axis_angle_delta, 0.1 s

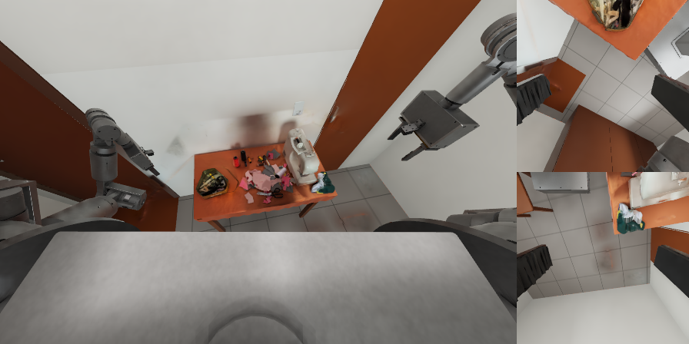R 427 -526 633, -1 -1 -100, 100 0 -1, 96. L 474 541 423, -1 1 -100, -70 -71 0, 96. Base. Camera 62 -1 1038, 53 0 -85, 0 -100 0

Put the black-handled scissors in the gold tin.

right position: 0.0 0.0 0.0
left position: 0.0 0.0 0.0
base: 0.7 -0.7 -0.8
